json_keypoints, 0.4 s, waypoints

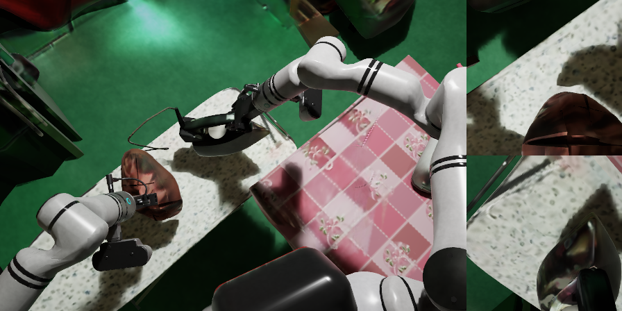R 458 -121 210, 24 42 -87, -88 48 -1, 26. L 363 131 207, 24 -21 -95, 31 94 -14, 21. Camera 119 26 1038, 29 -13 -95, -41 -91 0
{"right": {"points": [428.7, -171.9, 314.8, 478.0, -132.3, 210.2, 438.0, -110.2, 209.7]}, "left": {"points": [334.4, 156.6, 321.1, 369.1, 150.4, 204.6, 356.5, 111.4, 210.2]}}

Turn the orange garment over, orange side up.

{"right": {"points": [428.7, -171.8, 314.8, 466.7, -125.9, 210.1, 449.2, -116.3, 209.9]}, "left": {"points": [323.7, 158.1, 305.9, 377.1, 122.7, 204.0, 368.1, 105.1, 207.3]}}
